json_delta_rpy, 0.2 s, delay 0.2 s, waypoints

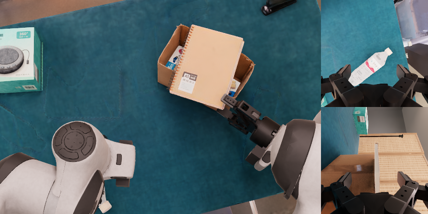R 432 -265 148, 75 66 -1, 1 0 100, 85. L 304 67 232, 0 0 -100, -97 26 0, 85. Camera 118 -33 1252, 29 -6 -95, -21 -98 0

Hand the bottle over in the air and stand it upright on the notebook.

{"right": {"position": {"x": -43.8, "y": -33.1, "z": 3.3}, "rotation": {"roll": 0.3, "pitch": -0.4, "yaw": 0.7}}, "left": {"position": {"x": 37.7, "y": 52.6, "z": -85.9}, "rotation": {"roll": 0.3, "pitch": 0.3, "yaw": -34.7}}}
